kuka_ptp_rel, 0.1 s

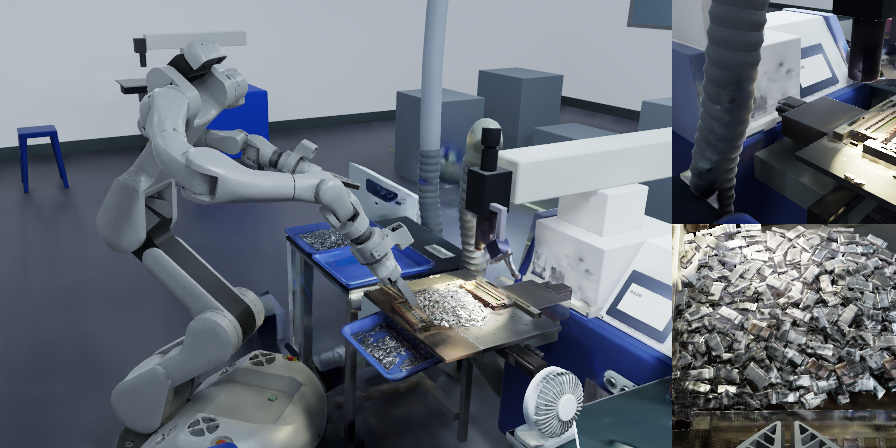R joints 17 -51 -82 -95 79 -45 -5, 632 -101 41, 44 38 -81, 64 -76 0, 3. L joints 127 -5 -8 -164 -5 16 -6, 348 261 191, 94 0 -33, 0 -100 -1, 119. Camera 955 -1619 811, -31 89 -34, 94 33 0

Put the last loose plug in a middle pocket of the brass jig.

R: PTP_REL {A1 -0.04, A2 0.35, A3 -0.09, A4 0.47, A5 -0.17, A6 0.13, A7 0.13}
R: GRIP(0.6)
